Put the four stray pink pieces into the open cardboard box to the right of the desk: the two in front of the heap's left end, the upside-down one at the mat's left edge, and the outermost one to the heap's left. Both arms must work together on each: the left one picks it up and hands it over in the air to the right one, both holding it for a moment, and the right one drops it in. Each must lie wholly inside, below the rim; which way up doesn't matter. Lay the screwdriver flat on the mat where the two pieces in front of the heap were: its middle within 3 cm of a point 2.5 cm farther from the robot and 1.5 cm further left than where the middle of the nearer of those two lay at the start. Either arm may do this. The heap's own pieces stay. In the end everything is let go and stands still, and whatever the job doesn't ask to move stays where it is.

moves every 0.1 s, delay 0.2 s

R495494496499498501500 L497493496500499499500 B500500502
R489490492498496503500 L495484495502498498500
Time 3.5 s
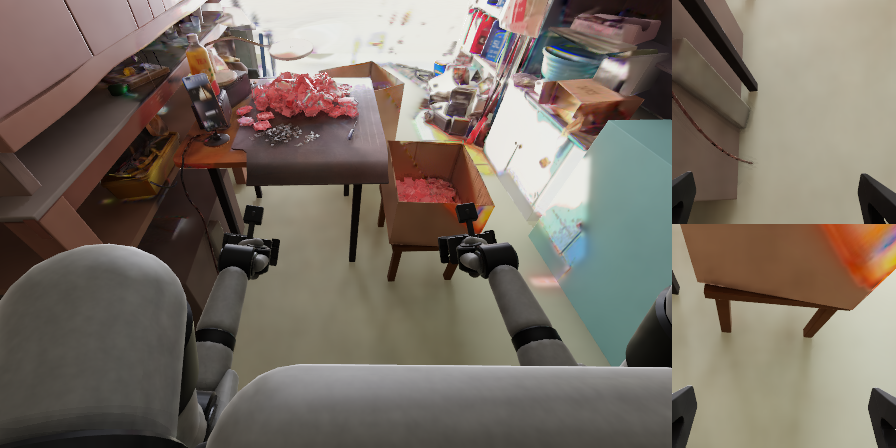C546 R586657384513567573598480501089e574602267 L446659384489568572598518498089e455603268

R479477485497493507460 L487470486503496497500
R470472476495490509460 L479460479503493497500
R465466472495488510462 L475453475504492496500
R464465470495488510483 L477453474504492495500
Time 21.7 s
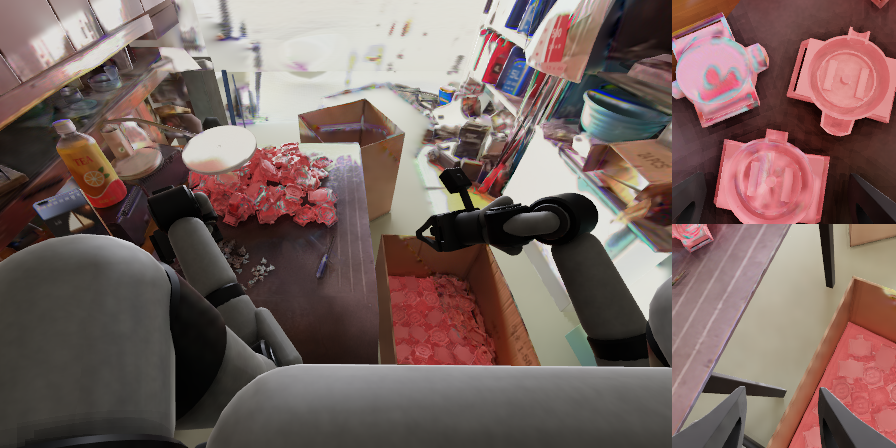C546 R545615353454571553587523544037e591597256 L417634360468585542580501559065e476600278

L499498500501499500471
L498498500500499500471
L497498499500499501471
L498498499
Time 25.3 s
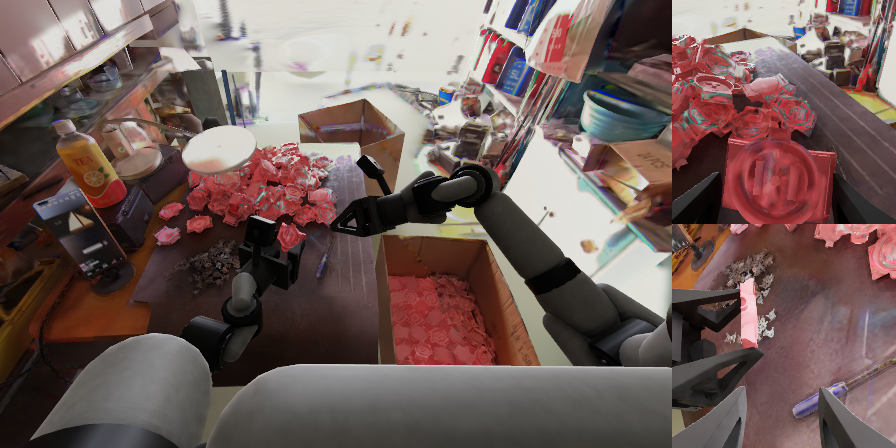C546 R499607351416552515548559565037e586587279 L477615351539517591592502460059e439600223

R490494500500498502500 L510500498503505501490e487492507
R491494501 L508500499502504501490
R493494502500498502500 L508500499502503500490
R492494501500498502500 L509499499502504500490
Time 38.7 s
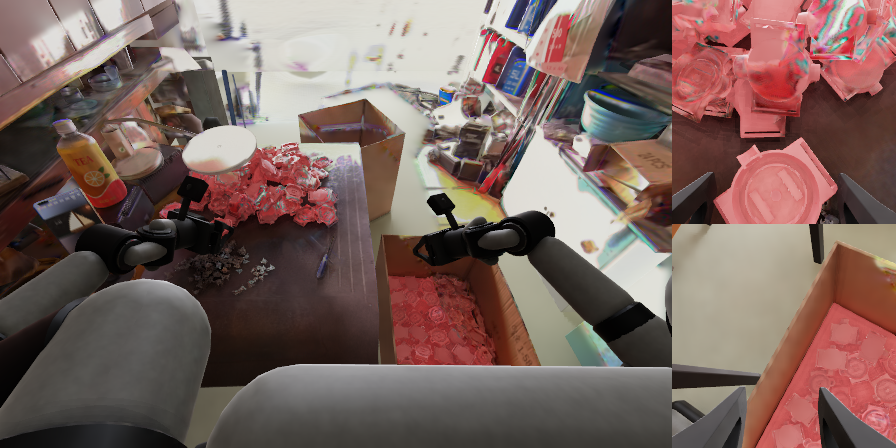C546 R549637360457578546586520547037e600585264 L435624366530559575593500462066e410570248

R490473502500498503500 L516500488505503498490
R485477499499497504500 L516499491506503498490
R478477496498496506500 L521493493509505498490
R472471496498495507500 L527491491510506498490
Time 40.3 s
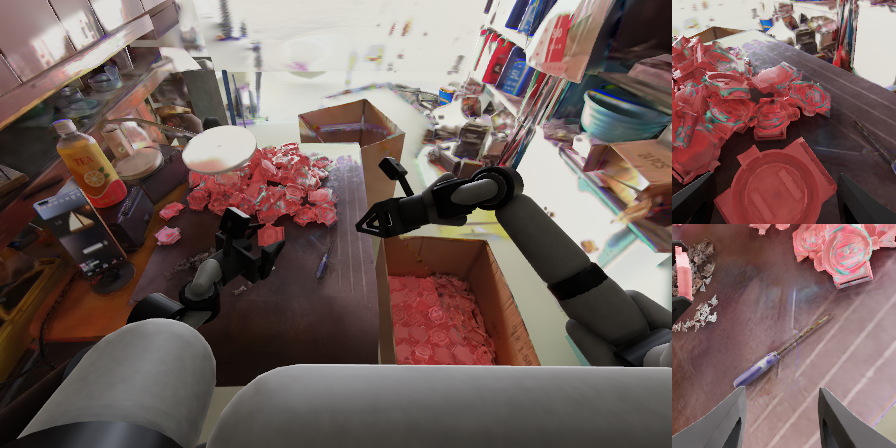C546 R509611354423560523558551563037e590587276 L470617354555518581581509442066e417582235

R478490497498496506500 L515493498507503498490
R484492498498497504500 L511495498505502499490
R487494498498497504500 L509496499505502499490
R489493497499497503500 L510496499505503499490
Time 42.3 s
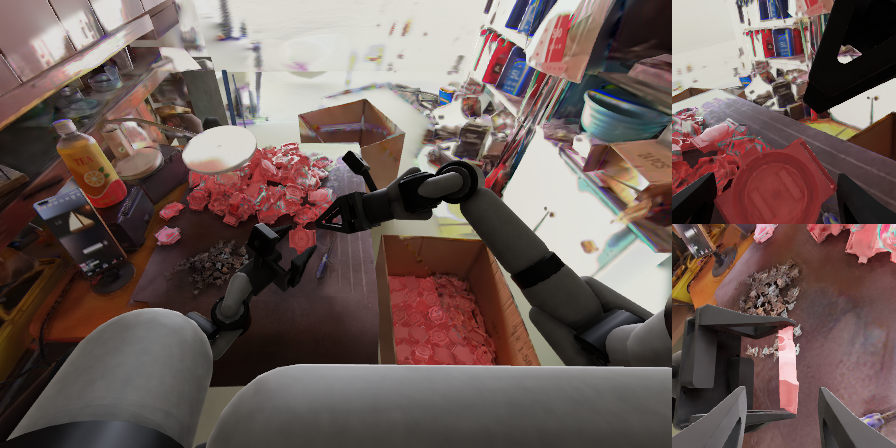C546 R492605350413548511543561566037e583587281 L484613350564500577576516437066e423589235

hold
R497501501500498501500
R494504501
R486509502501498501500
R480512502502497501500
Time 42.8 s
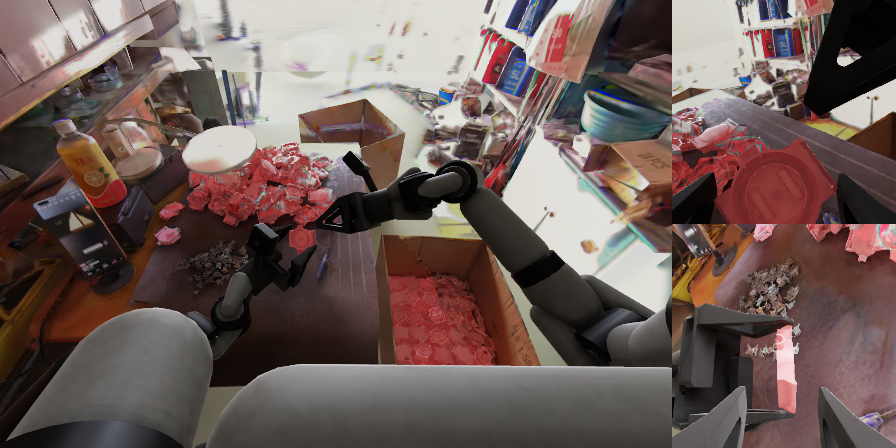C546 R492606350413548510542562566037e583587282 L484613350564500577576516437066e423589235

R478509502
R481504503
R487500503
R492499501
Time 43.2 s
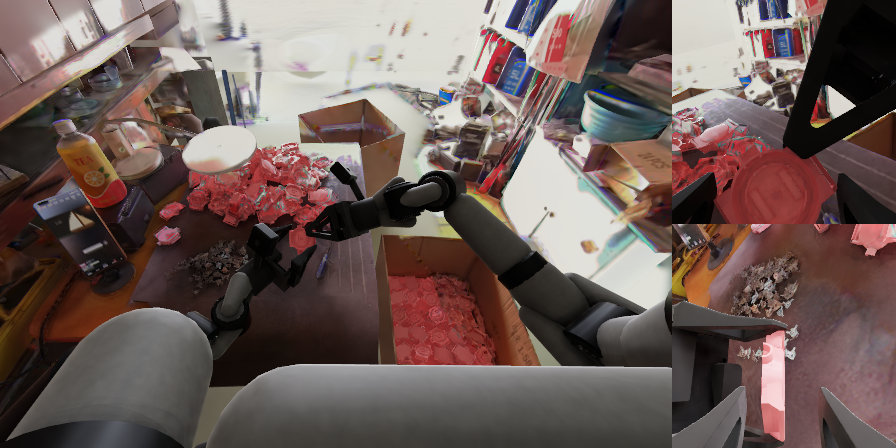C546 R486611351413548508541561568037e580586284 L484613350564500577576516437066e423589235

R496498501501500500463
R497498500501500500463
R497497500501500501477
R499498501501500500490 L500498499
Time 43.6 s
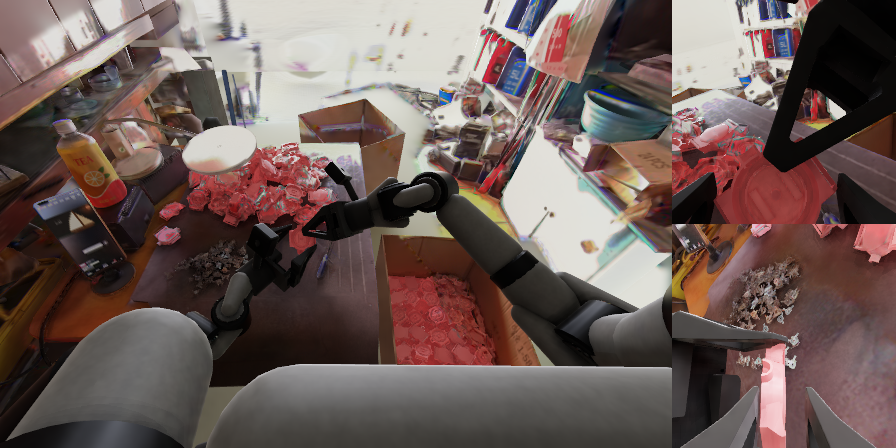C546 R484612351412548508540562568011e578587284 L483614350564501577576516437066e423589235

R499498501501500500490 L500498499
R499498501501500500490
L500498500
L500498500
L500498500
L500498500
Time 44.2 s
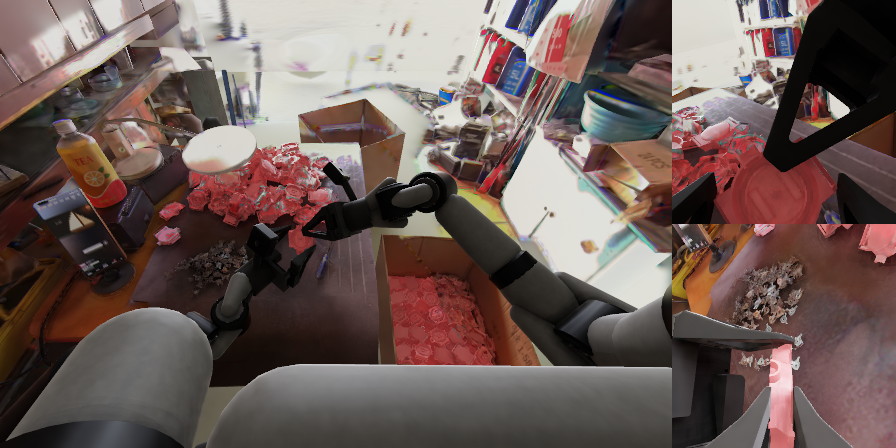C546 R484612351412548508540562568011e578587284 L483614350563501577576516437066e423589235

L500498500
L501498500
L499498498500500500518
L498498496500500500518
R504499501 L491499490499499499517
R507499500499501499490 L482502487498497500500e485482492
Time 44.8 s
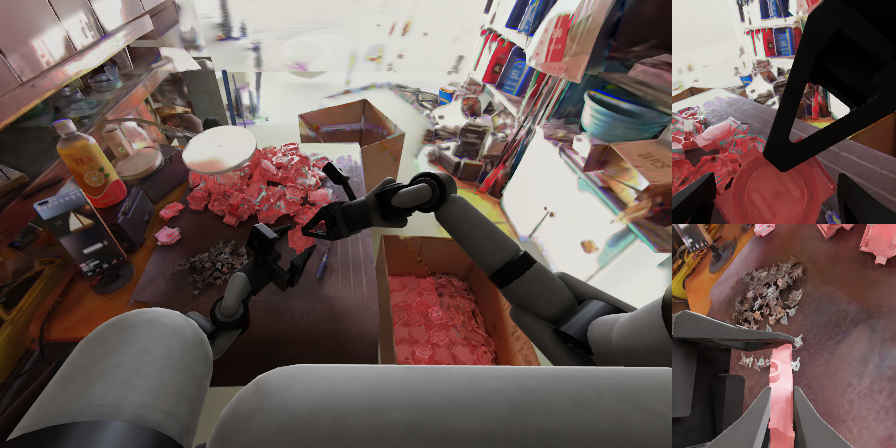C546 R484612352413548509540561569011e578587284 L484613350564500577576517437079e422587235

R521499502500503496490 L475504490494493500487e483478493
R533501502501505493490 L472504496491490500486
R528504499499503494490 L480504499493492500492
R527506497498503495490 L482507500493492500500
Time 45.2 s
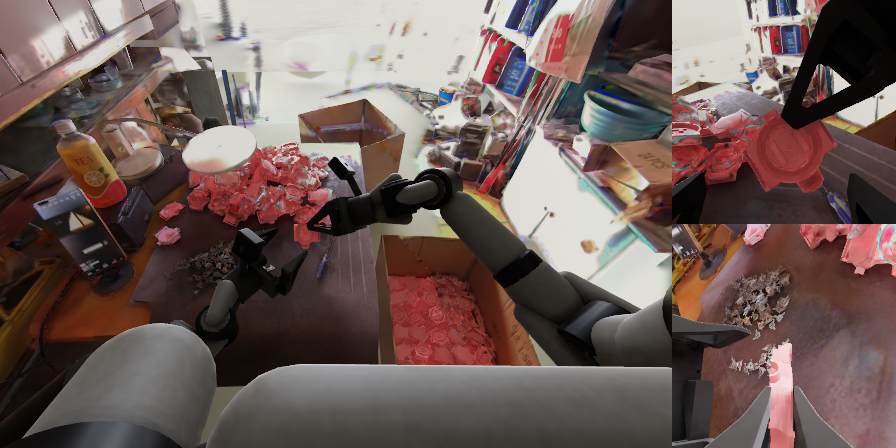C546 R490610355415551515546556569011e580586283 L475612347558503582581513442068e418583232

R531503498499504494490 L477507503491489499500
R535502501500505493490 L475504506491488500500e490485502
R536504500500505492490 L477504505490489500500e492487502
R536504499499504493490 L476506504490489500500
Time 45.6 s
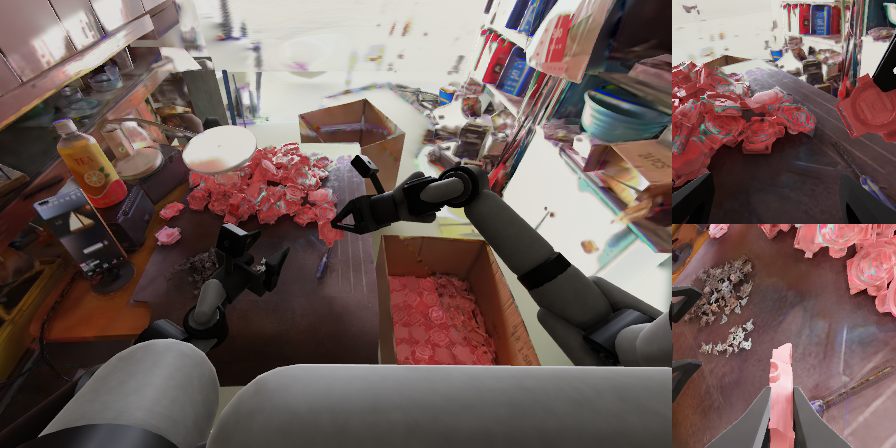C546 R500611356420556521554552566011e585586280 L468613348549509587587507451068e415579231

R535504499499504493490 L477505504491489500500
R535504500499504493490 L477507503490489499500
R535503498500504493490 L475504504490488500500
R535503499500505493490 L476503504491489500500e508509491
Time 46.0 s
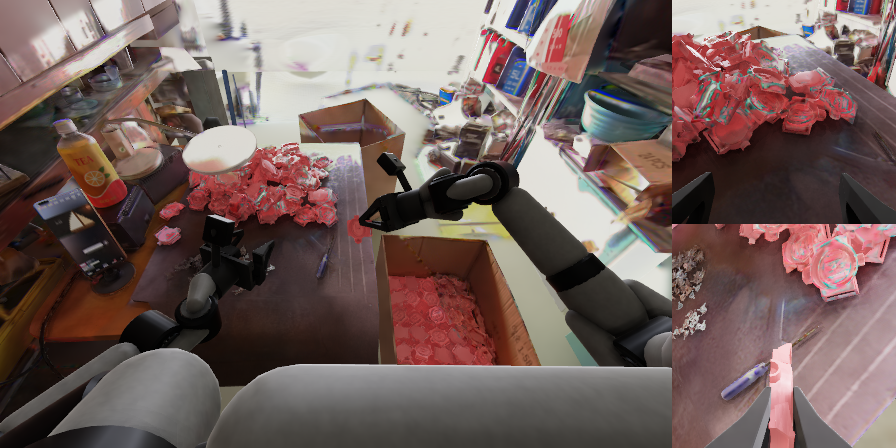C546 R514612359428563528564545563011e591584277 L460614350536519591593501463068e414577230

R535505499499505492490 L477504503491489500500e511514491
R534507498499505492490 L473503505491487498500
R532505499500504493490 L475500506492488499500
R528514497499504494490 L474497508492488500500e509512502
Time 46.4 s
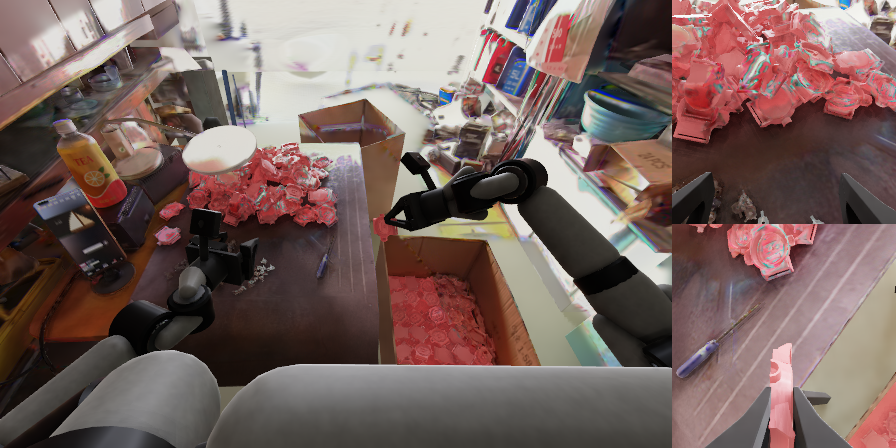C546 R528612361437569536573536558011e596582274 L451616351522531592597496478068e416579228

R527523497499504494490 L471499507490486500500e513517503
R523522498500504494490 L475498506493488499500
R520525498500504495490 L476495507494489499500
R518530499500504495490 L474500505492488499500e529531507
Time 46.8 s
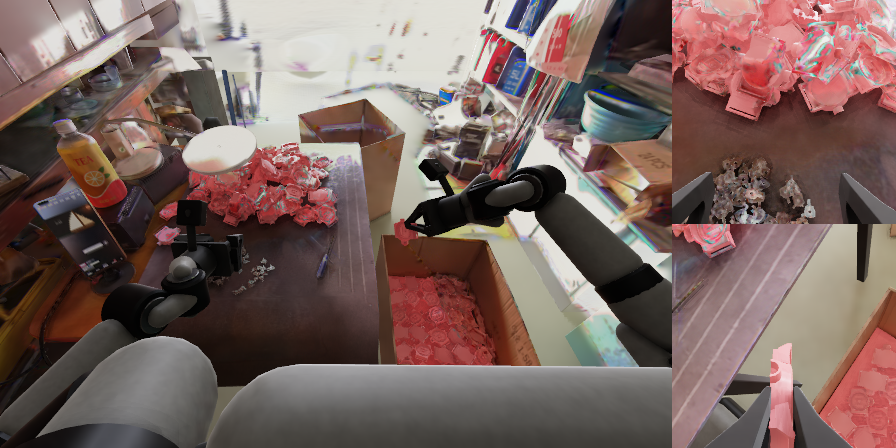C546 R539618361446574540579529553011e600581270 L442617353508542590600493494068e420584229

R518535497499504495490 L472500505492487499500
R516536495498504495490 L472498506493487499500
R517534496499504495490 L471498507492487499500
R517533496500504495490 L472498507493487499500
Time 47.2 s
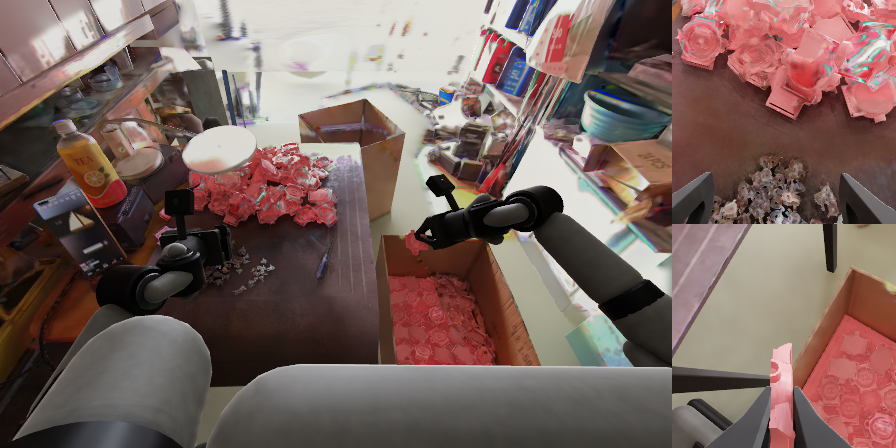C546 R547628362454577545585522549011e601582267 L435617355497552585599492508068e429594233

R517534496500504495490 L474499506493487498500
R518536496499504494490 L473500505491487499500
R517534496499504494490 L474500505492488499500
R516533497500504495490 L475499505492488499500
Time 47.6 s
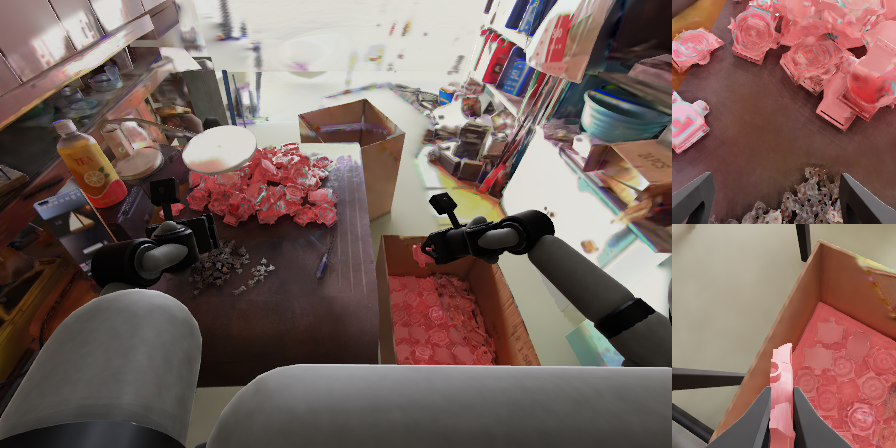C546 R553641363463579549589514544011e600585264 L425617357485561578597493524068e443603243

R515533498500504496490 L473501503491487499500
R515533497499504496490 L476501504492488498500
R513532496499504496490 L478500505492489498500
R511528498500504496490e489511497 L478502504491489498500
